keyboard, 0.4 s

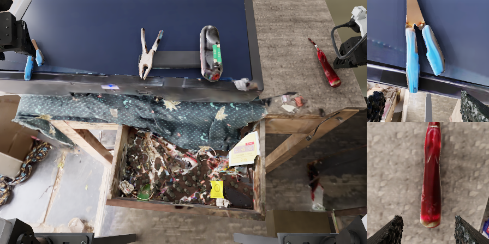R 448 475 413, -3 96 29, 99 -2 16, 48. L -377 374 356, -5 96 28, 99 1 15, 68. Camera 557, 0 90 44, 100 0 0

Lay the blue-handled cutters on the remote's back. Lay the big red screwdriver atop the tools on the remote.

R> d1 f23 w8 x1 L> a2 f27 w14 e1
